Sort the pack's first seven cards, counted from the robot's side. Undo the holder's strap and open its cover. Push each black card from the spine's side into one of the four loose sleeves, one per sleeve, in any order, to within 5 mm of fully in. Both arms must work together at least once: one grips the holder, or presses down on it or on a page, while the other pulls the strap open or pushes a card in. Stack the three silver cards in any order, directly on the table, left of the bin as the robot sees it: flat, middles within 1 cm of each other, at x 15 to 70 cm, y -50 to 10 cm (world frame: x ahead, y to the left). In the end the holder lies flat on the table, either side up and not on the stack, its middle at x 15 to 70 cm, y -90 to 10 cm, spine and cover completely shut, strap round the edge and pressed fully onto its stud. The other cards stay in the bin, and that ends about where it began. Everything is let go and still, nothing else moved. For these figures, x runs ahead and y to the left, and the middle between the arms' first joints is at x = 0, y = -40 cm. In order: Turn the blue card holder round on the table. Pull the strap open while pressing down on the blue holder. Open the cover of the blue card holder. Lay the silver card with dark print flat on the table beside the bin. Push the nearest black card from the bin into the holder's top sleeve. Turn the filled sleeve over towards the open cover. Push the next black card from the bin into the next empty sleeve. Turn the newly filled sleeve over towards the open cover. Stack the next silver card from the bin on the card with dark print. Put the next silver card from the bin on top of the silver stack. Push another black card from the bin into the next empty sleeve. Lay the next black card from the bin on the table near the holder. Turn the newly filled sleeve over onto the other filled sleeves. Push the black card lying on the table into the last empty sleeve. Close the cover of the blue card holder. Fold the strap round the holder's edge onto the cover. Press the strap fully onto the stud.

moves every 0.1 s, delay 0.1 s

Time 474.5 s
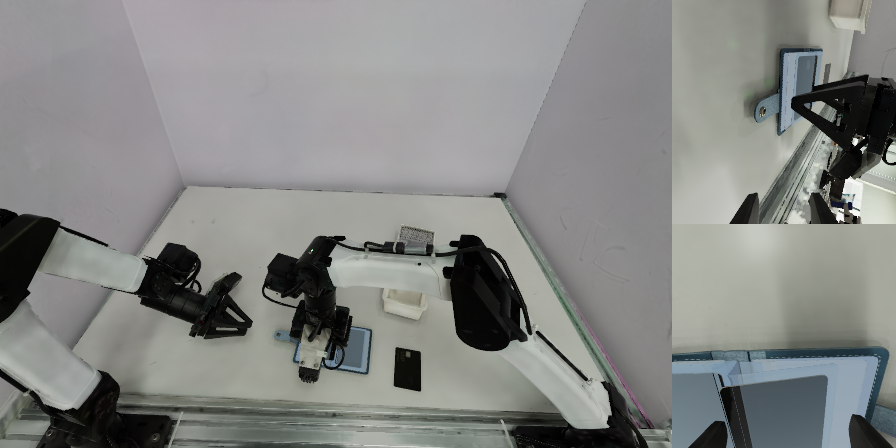C540 R495663342503600499402503521068 L457650345587548490548412495030

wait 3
R500501499
hold
R500502499
R501502499
R501502499
R501502498
R501502498
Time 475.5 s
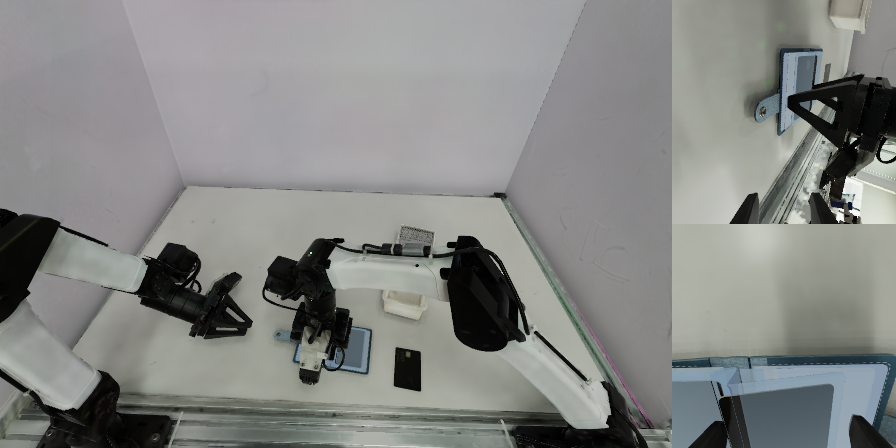C540 R495663342503600500402503521068 L457650345587548490548412495030

R501502498
R501502498
R502502498
R501502498
R501502498
R501502499
R501502499
R500502499
R500502499
R500502499499501499491
R499502499499501499491
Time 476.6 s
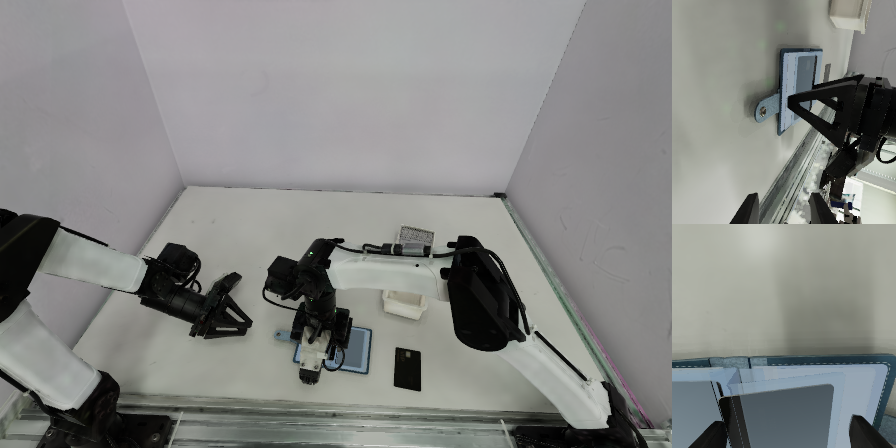C540 R495663342502600500402502521063 L457650345587548490548412495030

R499502499499501499489
R500502499499500499494
R501502499499500499492
R502502498499500498494
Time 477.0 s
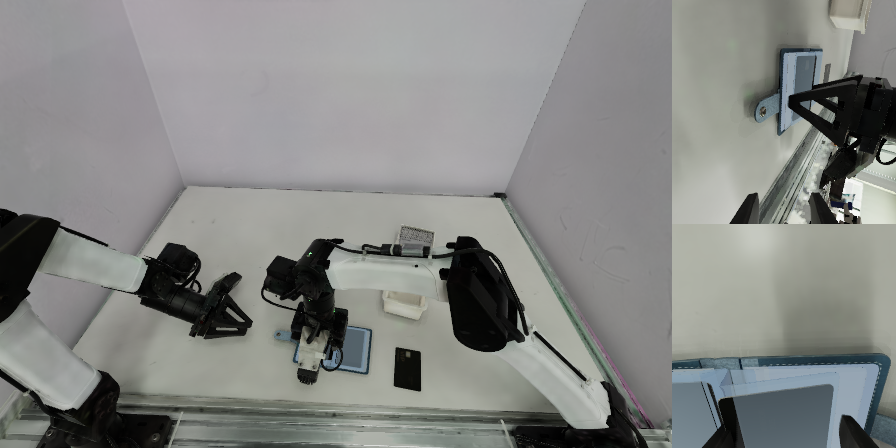C540 R494663342502600500402502521056 L457650345587548490548412495030

R502502498499500498495
R502502498499500499495
R502502498499500499505
R502502498
